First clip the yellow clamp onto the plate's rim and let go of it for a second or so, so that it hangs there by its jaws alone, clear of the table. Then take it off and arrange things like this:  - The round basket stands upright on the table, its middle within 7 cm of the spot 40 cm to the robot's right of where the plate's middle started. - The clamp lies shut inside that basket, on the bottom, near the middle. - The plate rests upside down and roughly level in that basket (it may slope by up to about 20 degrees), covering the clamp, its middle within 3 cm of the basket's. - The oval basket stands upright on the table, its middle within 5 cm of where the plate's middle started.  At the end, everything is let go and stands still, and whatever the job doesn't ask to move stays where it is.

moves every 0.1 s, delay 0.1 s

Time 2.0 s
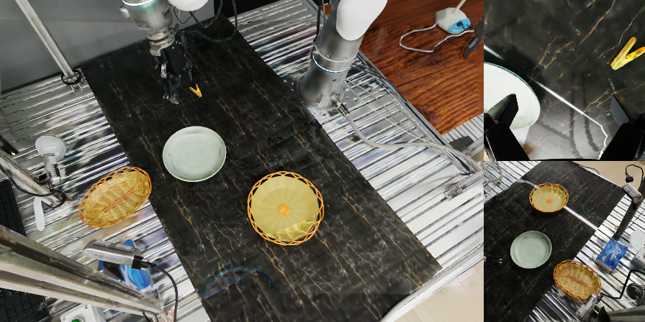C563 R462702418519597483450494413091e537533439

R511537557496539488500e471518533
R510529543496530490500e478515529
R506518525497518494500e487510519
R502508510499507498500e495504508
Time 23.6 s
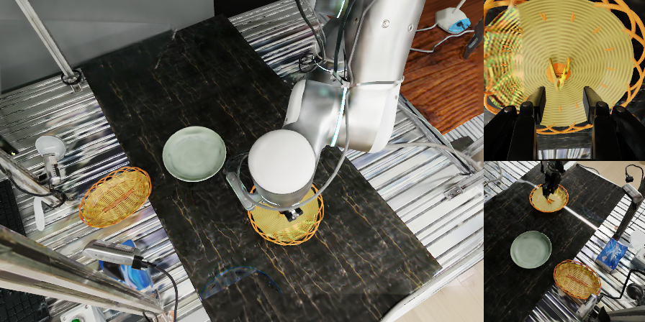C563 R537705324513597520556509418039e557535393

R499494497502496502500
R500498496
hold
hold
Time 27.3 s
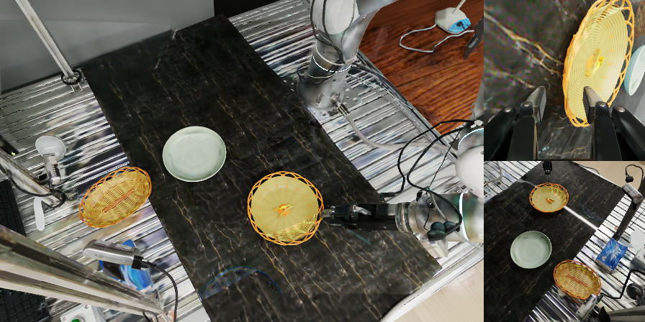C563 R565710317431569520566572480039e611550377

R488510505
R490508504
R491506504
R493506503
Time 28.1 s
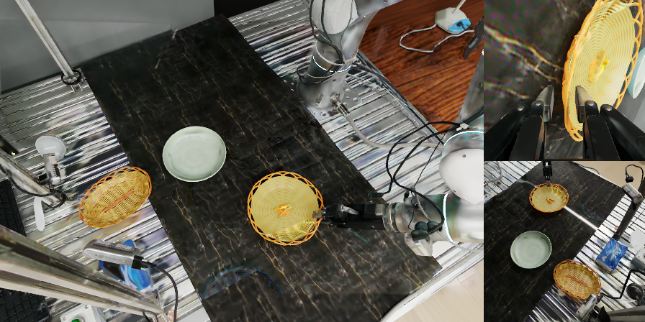C563 R561714318431569520566572480006e611551375

R499500501500500500494
hold
hold
hold
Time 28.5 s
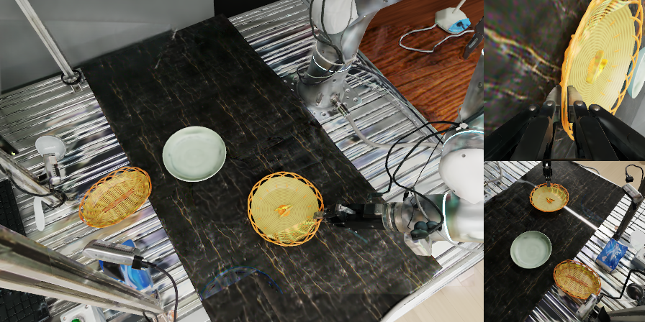C563 R560713318431569520566572480004e611551375

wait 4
R501495500
R501489500
R500489500
R500488500
R500486501
R500488500
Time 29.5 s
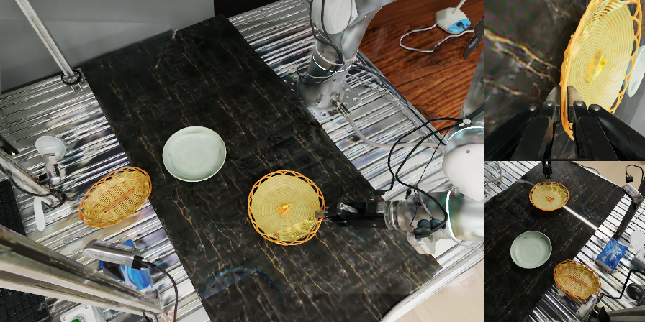C563 R560709318431569520566572480004e609549377

R501487499
R500485500
R500488500
R500488500
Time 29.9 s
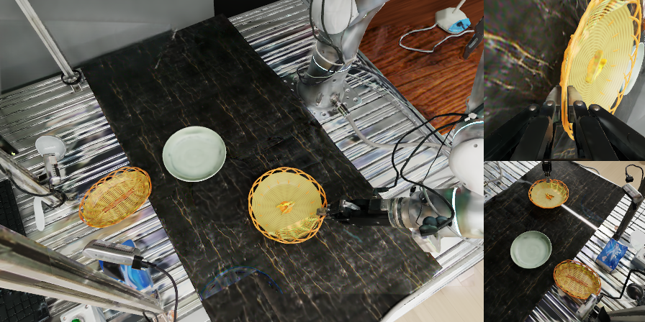C563 R561705318431569520566572480004e608546380

R499485501
R499488500
R500494499
R499497500
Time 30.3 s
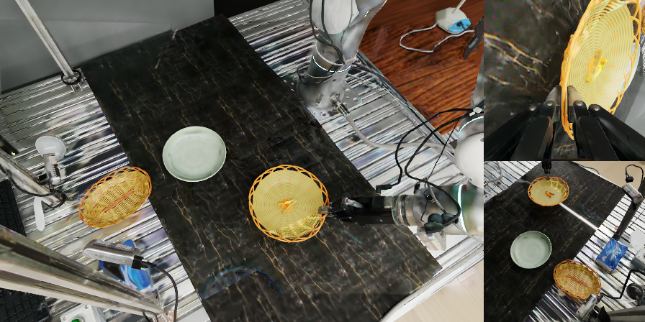C563 R561701318431569520566572480004e607544382

R499498500
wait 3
R496500499500501500496e499501498
R485500499500504500496e494502494
R466500499500508500496e486503489
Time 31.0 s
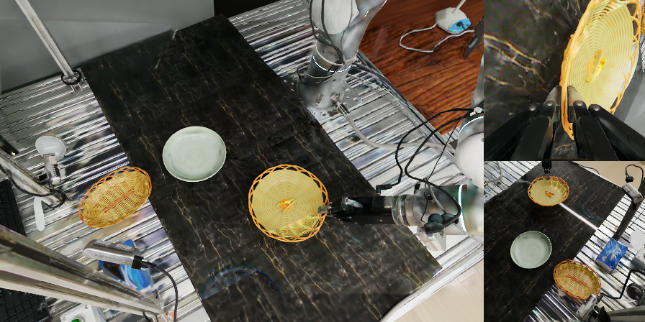C563 R559701318431569521566572479004e605544380

R447500501500512500496e478505483
R430501504500516500496e470506480
R415501509500519500496e462507477
R402501517500521500496e453508477
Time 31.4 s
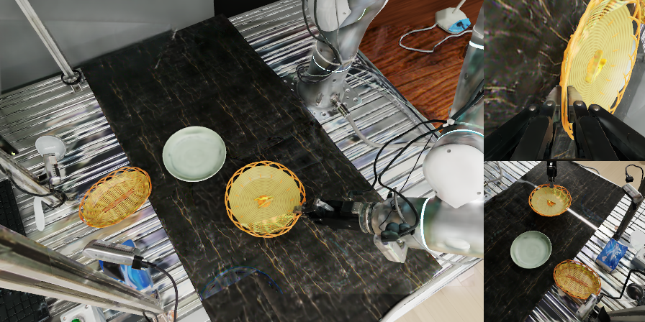C563 R536701319436570534562572468004e594546375

R392501528500523501496e446509479
R385501540500525501496e439510483
R382501554500526500496e434511488
R381500569500527500496e430511495
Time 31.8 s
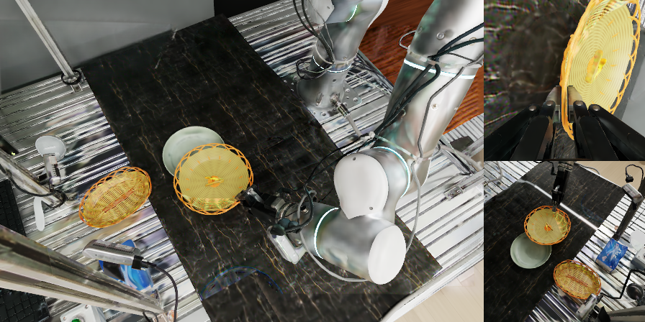C563 R494701332450569552549572451004e573549369

R384500583500528501496e428511502
R392501595500528501496e427511509
R402501606500527501496e429511517
R414500612500526501496e433510523
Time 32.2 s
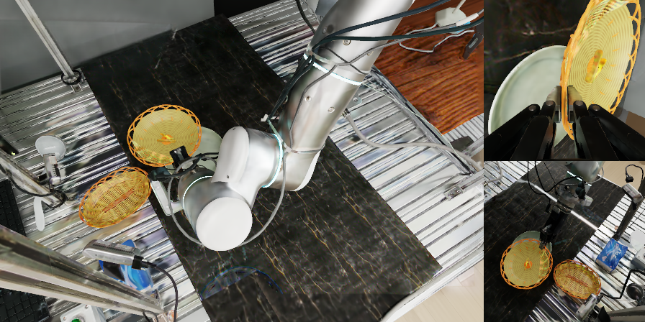C563 R452701366471569566528572437004e547553371

R428500614500524500496e438510528
R442500612500522500496e445509531
R455501605500520501496e452508532
R468501594500517501496e460508531
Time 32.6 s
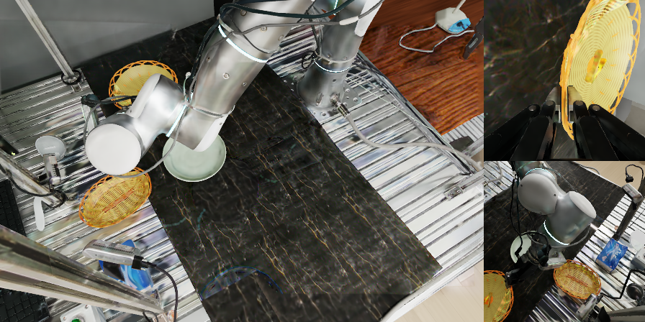C563 R429701409492569572508572431004e526557381

R477501577500513500496e469507527
R485501558500510500496e478505520
R491501534500506501496e486504512
R497501514e494502505
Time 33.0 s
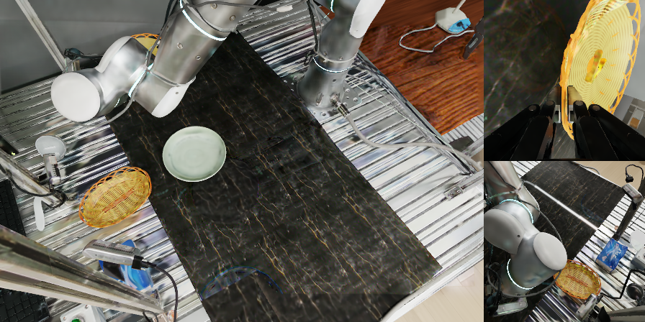C563 R422700433502569572498573431004e516558389

R499502502
hold
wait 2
R500507499
R500513499
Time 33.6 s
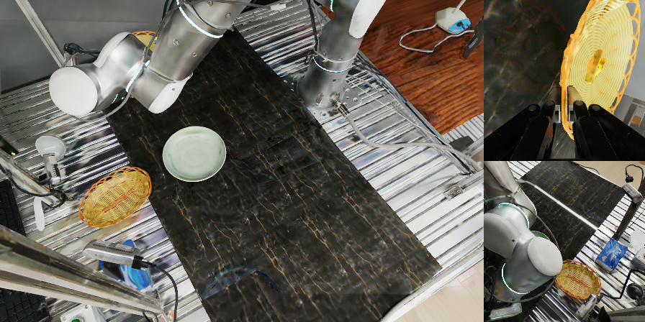C563 R422701433501569572497572431004e515559390

R501513500
R501514501
R500515501
R500513501
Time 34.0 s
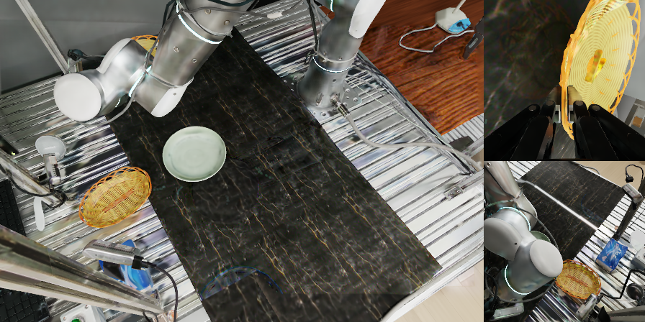C563 R422706433501569572497572431004e514561389

R500513500
R499514499
R500512500
R500510501
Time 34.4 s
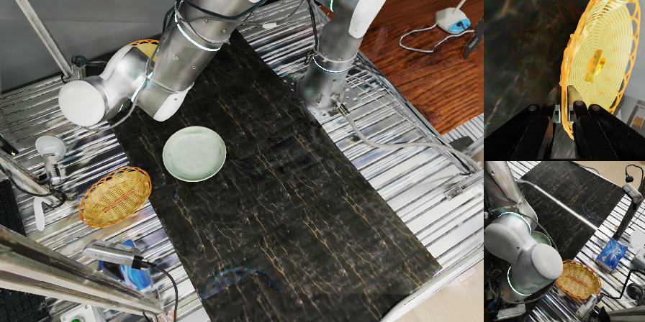C563 R422711433501569572498572431004e512564388

R500508500
R500506500500500500521
R500503500500500499521
R499501500500500500521
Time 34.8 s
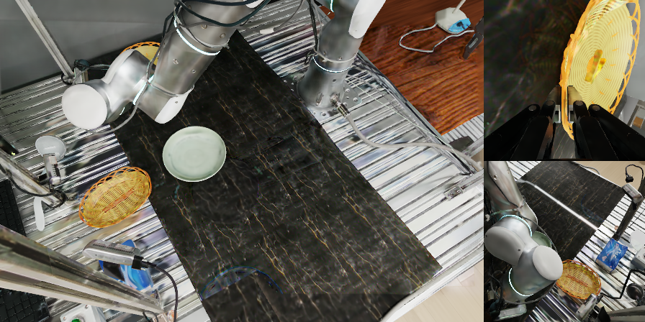C563 R422713433502569573498573431015e511565387

R499501499500500500509
hold
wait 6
R500496496
R500492491
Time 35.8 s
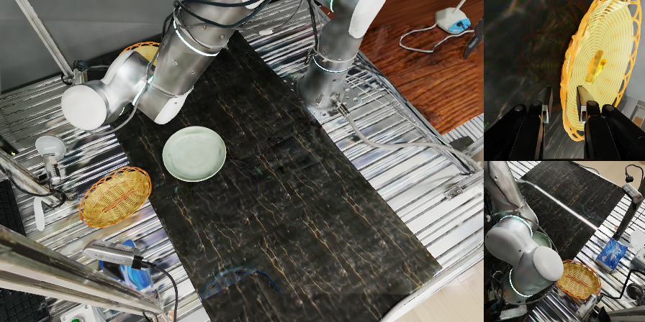C563 R422713433502569573498573432025e511566387

R499491488
R497489486
R498487488
R498488490
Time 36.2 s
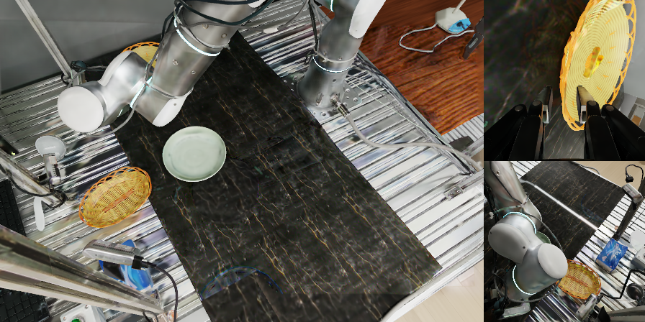C563 R423709430502568573498573432025e512564387

R498487493498500500500
R499486495
R498486498498500500500
R498487498493500495500
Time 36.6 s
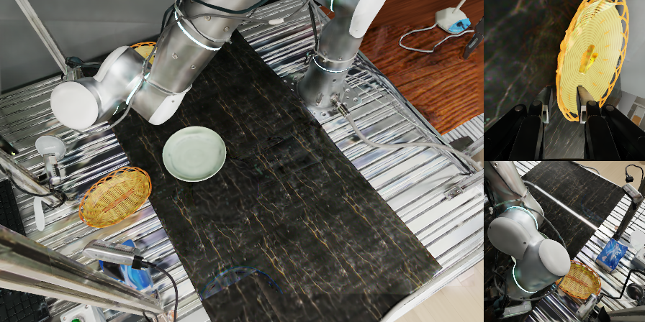C563 R422705428502570572499572430025e513561389

R500486499489500491500
R495482500486501491500
R494481497484501491500
R494487496489501496500
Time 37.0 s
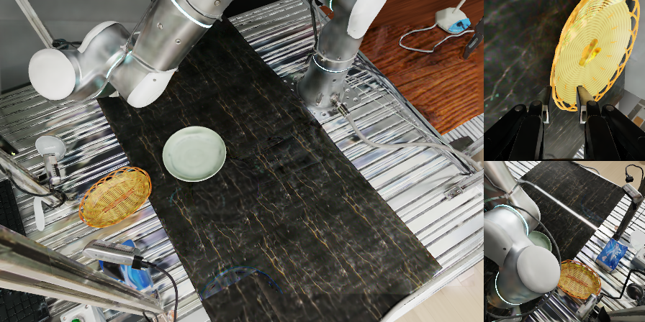C563 R424700428514580559511558419025e512557397

R493489497492501498500
R499492495492499494500
R498493498495500496500
R493495499
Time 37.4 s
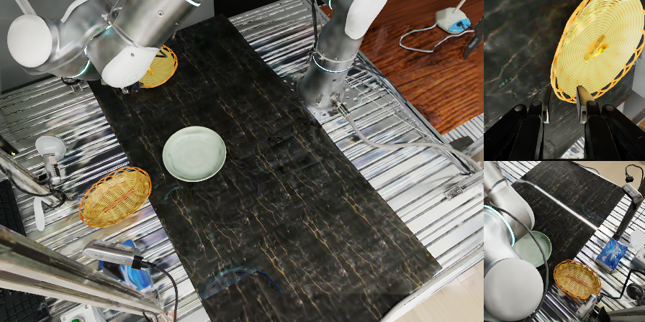C563 R423697428519584551513549414025e511556403

R497499498
hold
hold
hold
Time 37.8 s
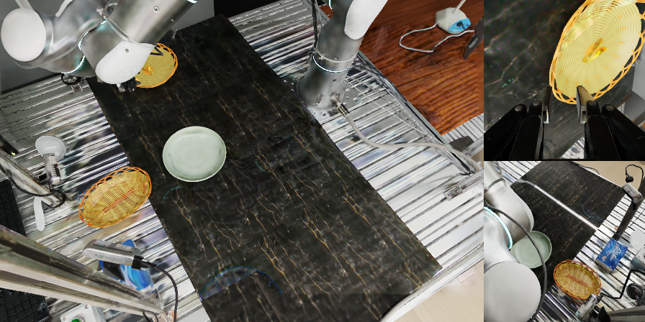C563 R422697427519584551513549414025e511556404

R503502499498500500500e500499502
R509509498495499497500e499497507
R518516497491499494500e498497514
R527523495486499491500e496496521
R534527490481498490500e497494526
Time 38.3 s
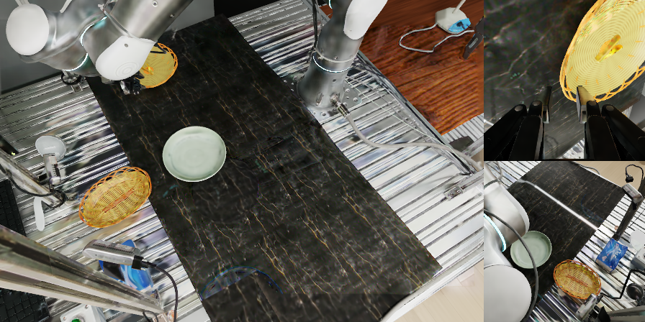C563 R429703424525588540519536409025e510554409

R537528485478497490500e498492531
R540525480475497491500e499491535
R541521474473497492500e501491538
R539514471472497494500e503490539
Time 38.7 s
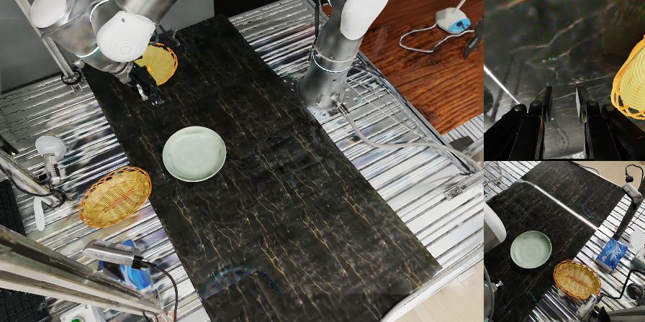C563 R443713416535593510528500404025e510552420

R535508466471497497500e506490539
R530502465472498500500e508490538
R525496466474498502500e510491536
R520492468476499503500e511492533
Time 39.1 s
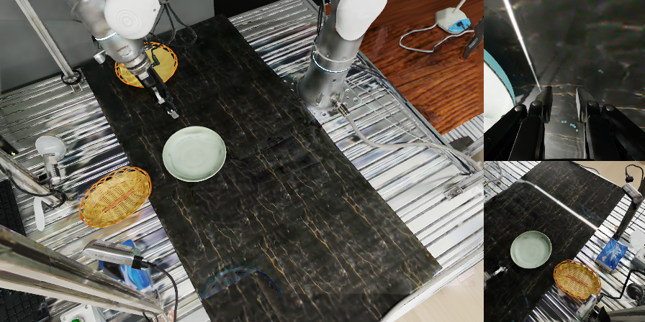C563 R454715402536590475533462413025e512548434

R515489471479500505500e511492530
R510488477482501506500e512493526
R508488481486500505500e511494521
R505490487490501504500e508496515
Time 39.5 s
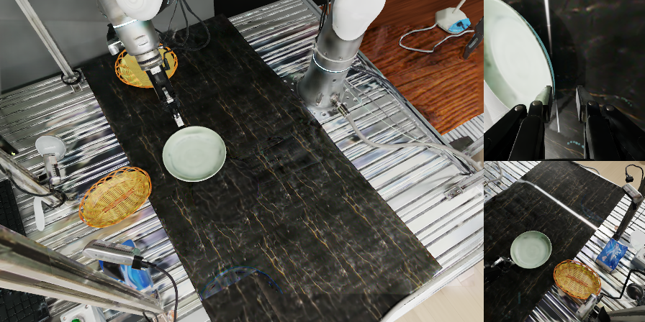C563 R458711392530582452537444426025e515546444

R502493491494501502500e505497509
R502497497e503499504
hold
hold
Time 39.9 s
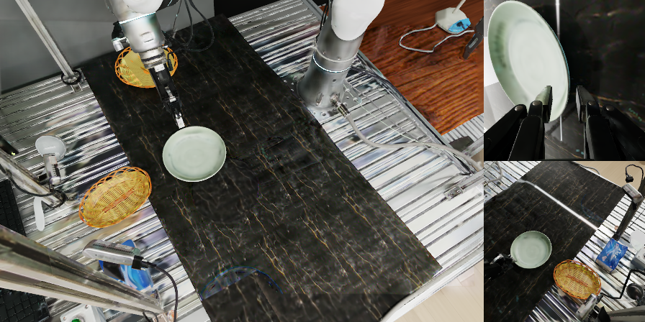C563 R459709389528580448538441429025e517545447

hold
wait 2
R500506500
R501511499
R502510499
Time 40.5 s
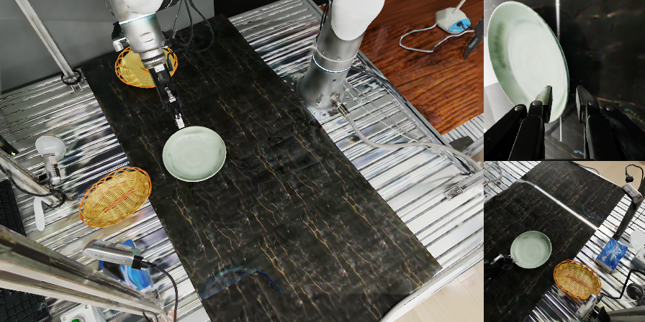C563 R459711390528580448538441429025e516546447

R503510497
R502510496
R503510496
R504509495
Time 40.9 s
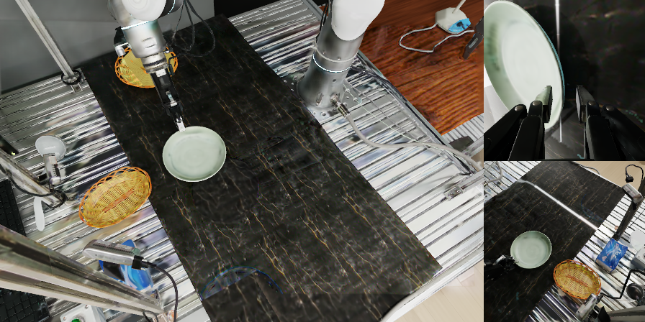C563 R459714388528580448538441429025e514548447

R504508495
R504507495
R504506496
R503506496
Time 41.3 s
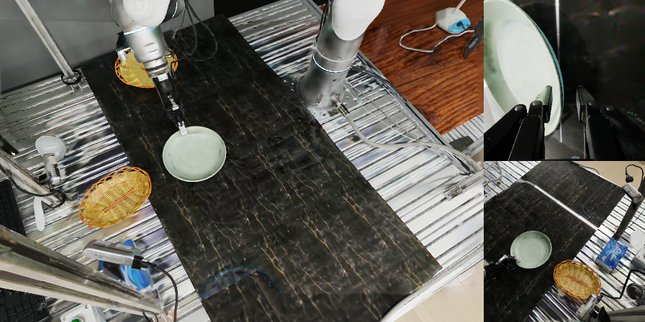C563 R460717387528580448538441429025e512549446

R502504497
R502502498500499500475
R500501499500500500475
R500500500500500500476
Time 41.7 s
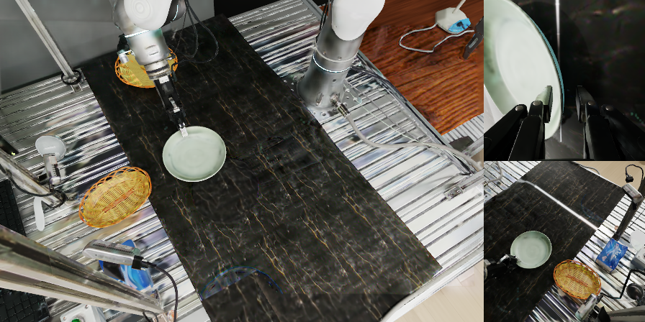C563 R461717386528580448538440429008e512549446

R500500500500500500492
R500499501
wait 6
R500495501
R500490501
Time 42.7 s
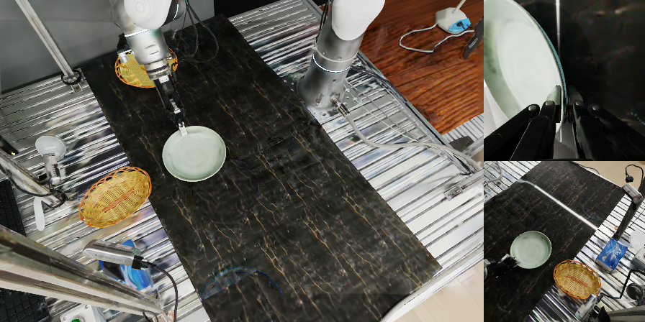C563 R461716386529580448538440429004e513548446

R498486501
R498485500
R499490499
R499496499
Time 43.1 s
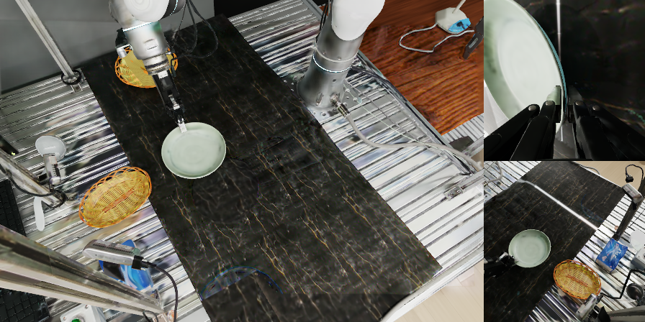C563 R461712387528580448538440429004e515546446

hold
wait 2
R498498504502499501496e503498498
R489490518508499501496e509492492
R474477536516499503496e518485485
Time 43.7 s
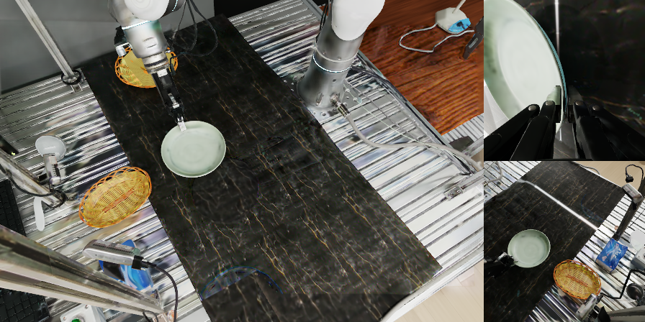C563 R461711390529583452537444426004e518544444

R456460551522499507496e527479481
R443441560526501510496e535475480
R439426564528503512496e539475482
R439416562527505515496e540477485
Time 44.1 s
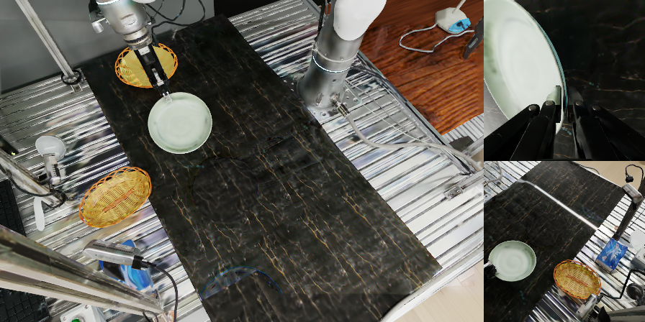C563 R444693414521596485540477411004e528537439

R446414554523507515496e538480490
R460425542517507513496e531485494
R474449526510505509496e520491497
R489477510504502504496e509496499
